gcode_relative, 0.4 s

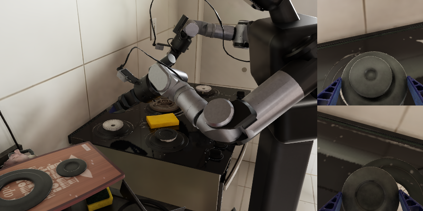R 416 -528 71, 59 -1 -81, -2 -100 0, 69. L 565 -70 76, 69 -47 -55, -56 -83 -1, 83. Camera 372 920 521, 4 -91 -40, -100 -4 -1

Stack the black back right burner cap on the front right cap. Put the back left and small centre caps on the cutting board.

T1 G91 G1 X-6.7 Y95.8 Z4.9 A0.0 B0.1 C7.5 S57.6
T2 G91 G1 X17.8 Y84.1 Z50.4 A-0.3 B-0.1 C8.6 S70.3
